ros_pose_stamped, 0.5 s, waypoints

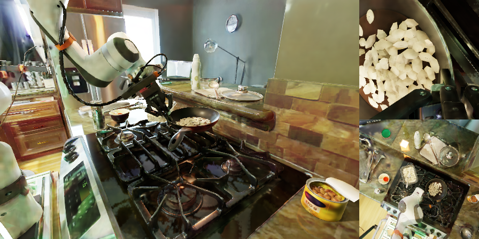R 508 23 138, 39 -36 -85, -63 57 -53, 5. Camera 197 -540 373, 50 79 -35, 84 -54 -1
pose: {position: {x: 0.5085, y: 0.0230, z: 0.1381}, orientation: {x: -0.388, y: 0.879, z: -0.254, w: 0.109}}
gripper: {position: 0.0047}

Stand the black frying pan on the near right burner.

pose: {position: {x: 0.4014, y: -0.1040, z: 0.1314}, orientation: {x: -0.118, y: 0.955, z: -0.272, w: 0.016}}
gripper: {position: 0.0000}
